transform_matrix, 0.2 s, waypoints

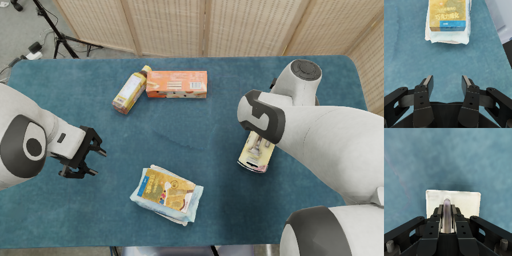R 592 -252 60, 0 1 -100, -37 -93 -1, 12. L 399 257 188, -9 -30 -95, -96 28 0, 45. Camera 244 -17 867, 37 2 -93, 6 -100 0
right matrix: 0.928 -0.373 0.002 0.592 -0.373 -0.928 0.005 -0.252 0.000 -0.006 -1.000 0.060; gripper: 0.012
left matrix: -0.271 -0.959 -0.088 0.399 -0.912 0.285 -0.295 0.257 0.308 0.001 -0.951 0.188; gripper: 0.045

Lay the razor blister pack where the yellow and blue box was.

right matrix: 0.927 -0.374 -0.002 0.590 -0.374 -0.927 0.001 -0.253 -0.002 0.000 -1.000 0.068; gripper: 0.000
left matrix: -0.271 -0.959 -0.088 0.399 -0.912 0.285 -0.295 0.257 0.308 0.001 -0.952 0.188
